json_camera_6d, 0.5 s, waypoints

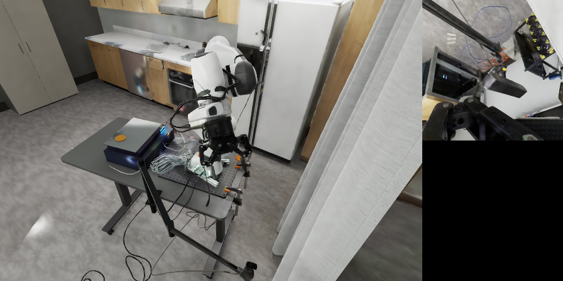R 54 98 634, 22 97 8, 96 -23 13, 87. Camera 1027, 0 -79 -61
{"arm": {"position": [0.054, 0.098, 0.634], "rotation": [-0.146, -0.052, 0.988, 0.965, -0.227, 0.131], "gripper": 0.087}}

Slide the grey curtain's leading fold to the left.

{"arm": {"position": [0.159, 0.149, 0.513], "rotation": [-0.433, 0.194, 0.881, 0.792, -0.384, 0.474], "gripper": 0.087}}
